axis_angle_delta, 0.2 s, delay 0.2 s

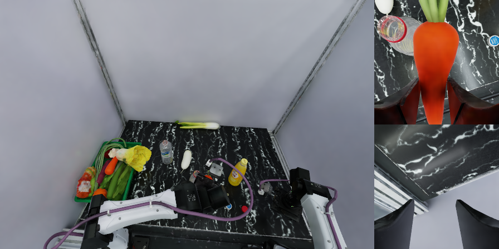R 164 -403 127, 9 -7 -99, 89 -45 11, 52. L 184 -13 226, 70 -18 -69, -36 -92 -12, 32. Camera -64 42 868, 70 4 -72, 7 -100 1

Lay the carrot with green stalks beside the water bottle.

right position: 0.0 0.0 0.0; gripper: 5.2
left position: 1.8 -4.1 -2.9; rotation: -0.31 0.14 0.94 5.4; gripper: 0.0
